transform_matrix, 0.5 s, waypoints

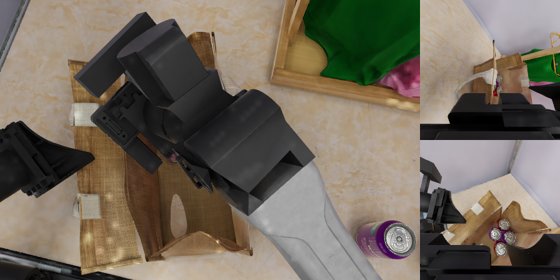R 291 100 277, 30 58 -75, 89 -46 1, 74. L 231 214 208, 75 -38 -54, 24 -60 76, 2. Camera 147 -3 762, 27 6 -96, 22 -98 0
right matrix: 0.339 0.890 0.305 0.291 0.672 -0.456 0.583 0.100 0.658 0.007 -0.753 0.277; gripper: 0.074
left matrix: 0.616 0.238 0.751 0.231 0.700 -0.603 -0.383 0.214 0.361 0.762 -0.538 0.208; gripper: 0.002

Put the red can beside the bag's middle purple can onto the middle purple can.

right matrix: 0.400 0.892 0.209 0.304 0.817 -0.451 0.359 0.075 0.415 0.027 -0.910 0.181
left matrix: 0.616 0.237 0.751 0.231 0.700 -0.603 -0.383 0.214 0.362 0.762 -0.537 0.208; gripper: 0.000
